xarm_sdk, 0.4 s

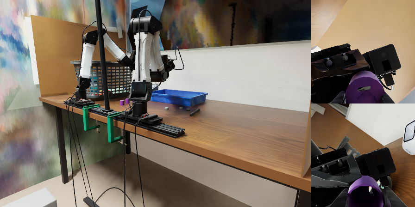R 350 -42 221, 61 78 10, 49 -28 -82, 26. L 352 -14 227, 5 -99 -13, 60 -8 80, 25. Camera -519 -792 242, 74 64 -20, 66 -75 0
right.set_servo_cartesian([350.2, -41.9, 221.1, -83.1, -34.0, -42.0])
right.set_gripper_position(228)
left.set_servo_cartesian([352.4, -14.4, 226.7, 99.2, 36.1, 8.2])
left.set_gripper_position(218)

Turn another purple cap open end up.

right.set_servo_cartesian([348.9, -41.6, 221.9, -83.1, -34.0, -41.9])
right.set_gripper_position(176)
left.set_servo_cartesian([353.3, -13.8, 225.3, 99.9, 36.4, 8.6])
left.set_gripper_position(386)
